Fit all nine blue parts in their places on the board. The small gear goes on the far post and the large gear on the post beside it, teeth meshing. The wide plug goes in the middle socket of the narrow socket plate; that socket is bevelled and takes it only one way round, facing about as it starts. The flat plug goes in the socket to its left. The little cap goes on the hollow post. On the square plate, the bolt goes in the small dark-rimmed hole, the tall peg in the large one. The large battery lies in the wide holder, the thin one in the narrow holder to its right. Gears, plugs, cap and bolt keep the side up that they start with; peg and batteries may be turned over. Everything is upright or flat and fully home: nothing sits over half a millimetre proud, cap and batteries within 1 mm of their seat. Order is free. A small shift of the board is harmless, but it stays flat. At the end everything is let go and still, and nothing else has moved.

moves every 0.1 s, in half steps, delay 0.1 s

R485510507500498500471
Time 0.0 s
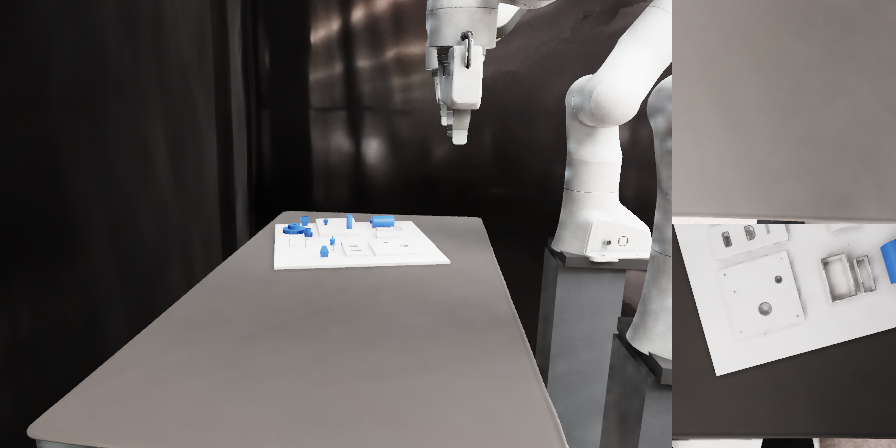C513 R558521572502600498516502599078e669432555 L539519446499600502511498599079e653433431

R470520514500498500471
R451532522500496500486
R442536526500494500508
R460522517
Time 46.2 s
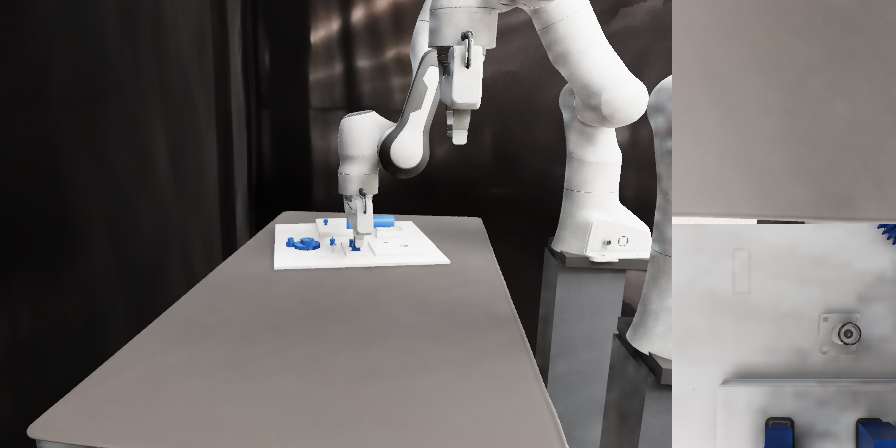C513 R508588558500600499489501599009e581449559 L539519446499600502511498599079e653433431

R500508500
R500506500
hold
hold
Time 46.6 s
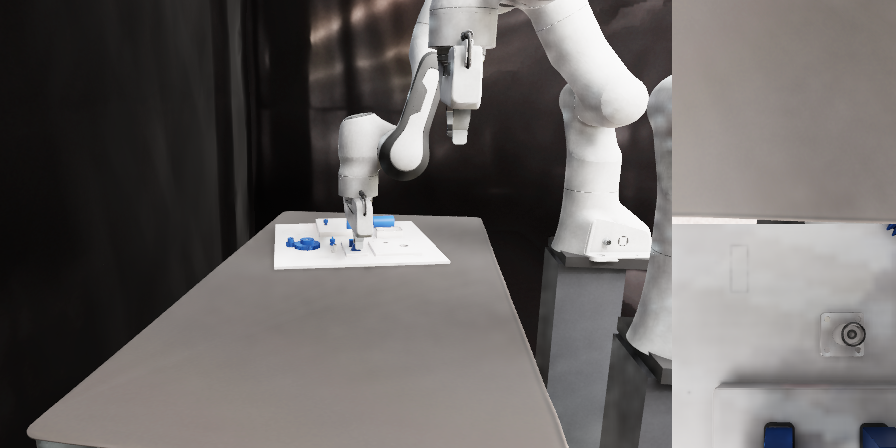C513 R508589558500600499489501599009e581449559 L539519446499600502511498599079e653433431

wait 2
R500502500500500500514
R500500500500500500510
R500500500500500500507
R499496498
hold
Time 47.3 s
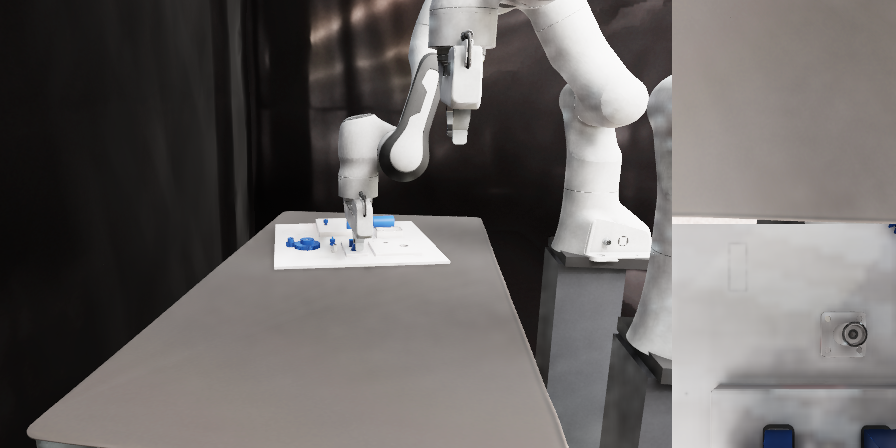C513 R508589558500600499489501599018e580450559 L539519446499600502511498599079e653433431

hold
hold
hold
hold
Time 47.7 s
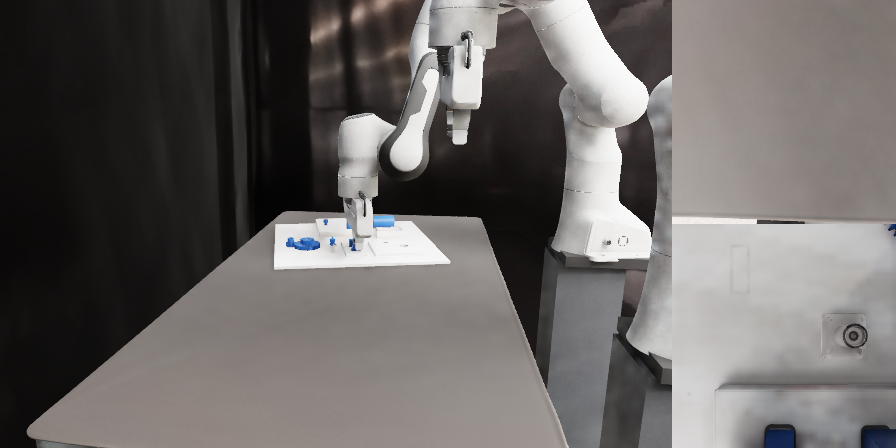C513 R508589558500600499489501599017e581449559 L539519446499600502511498599079e653433431

hold
R500488500
R500478500
R496466508502500496500
R493464513502500493500
R477470536503500485511
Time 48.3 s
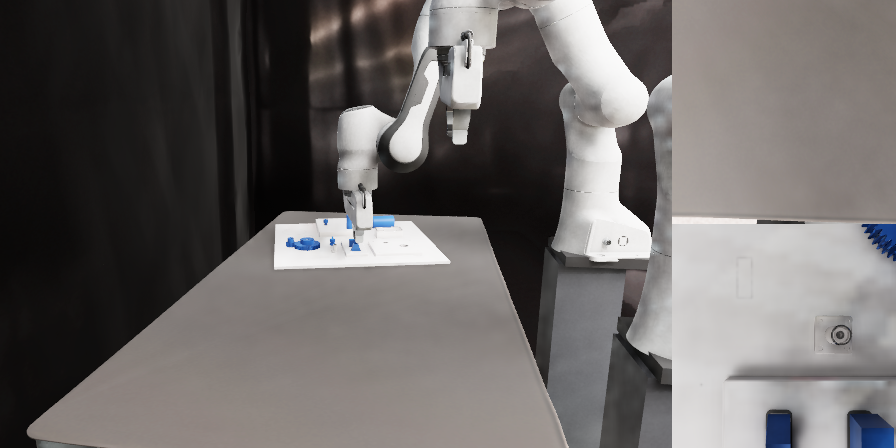C513 R508584558502600500489500599017e583447560 L539519446499600502511498599079e653433431

R467478552503500478511
R473490540502500483507
R475496530502500486500
R483500524502498486500
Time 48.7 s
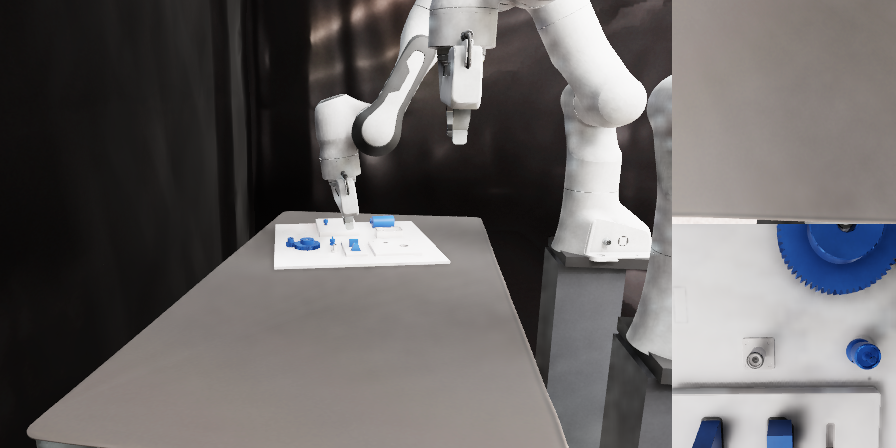C513 R503579567514599501490501599028e582448562 L539519446499600502511498599079e653433431

R473496537502500483500
R476496534501500489500
R487500518501500492500
R489500512502498493500
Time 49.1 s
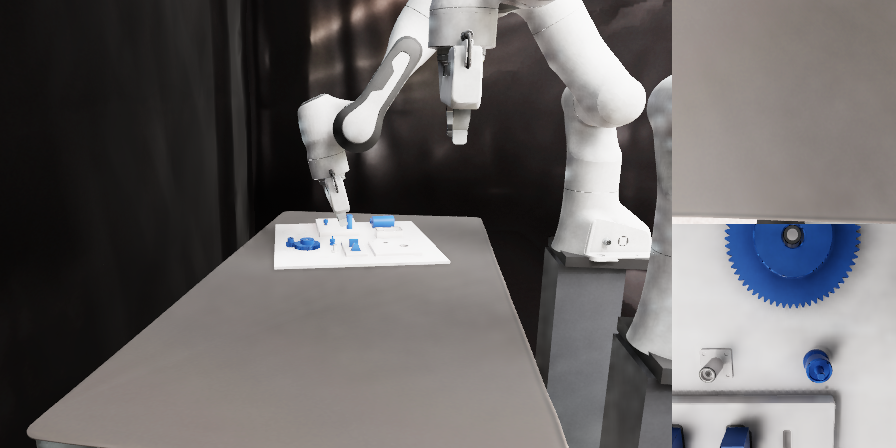C513 R500578573524597502490501600028e578452563 L539519446499600502511498599079e653433431

R488498514502498493500
R487500516501500494500
R490500513501500494500
R490500513
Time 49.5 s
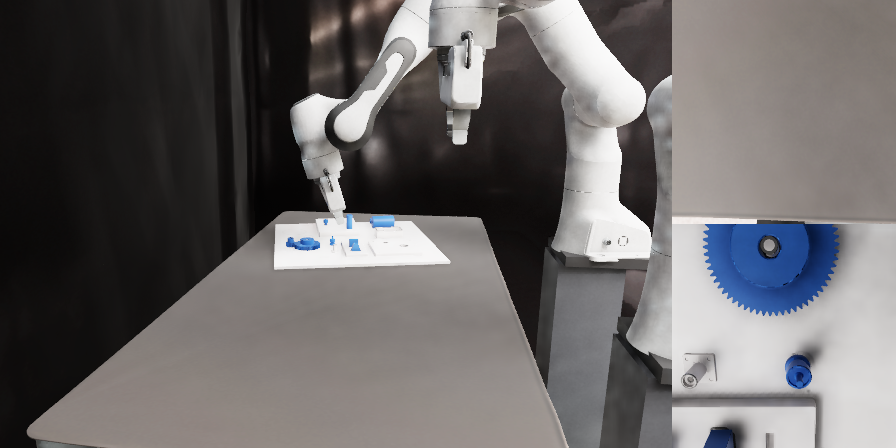C513 R498578575528596502490500599028e577454564 L539519446499600502511498599079e653433431

R490500513501500494500
R493500511
R495502507
R497502502
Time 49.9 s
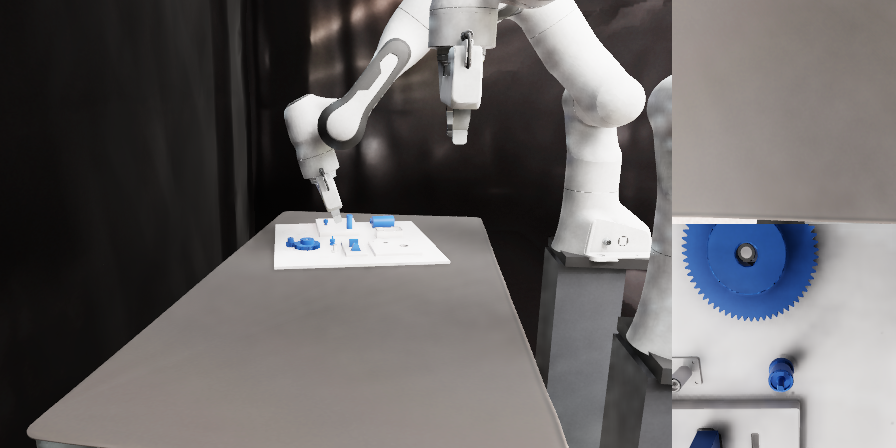C513 R497577577531595502490501600028e575455565 L539519446499600502511498599079e653433431

hold
hold
R494520499
R492534499
R492530499
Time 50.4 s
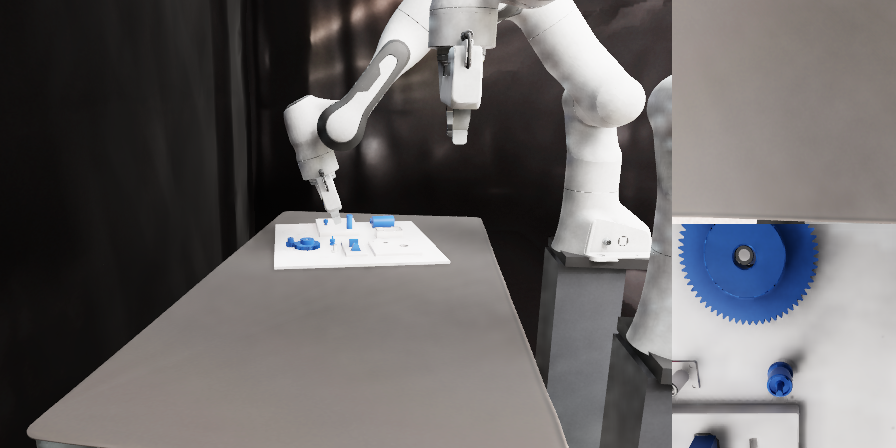C513 R496579577531595502490501599028e575456565 L539519446499600502511498599079e653433431

R493522501
R494516499
R494524499
R496522498
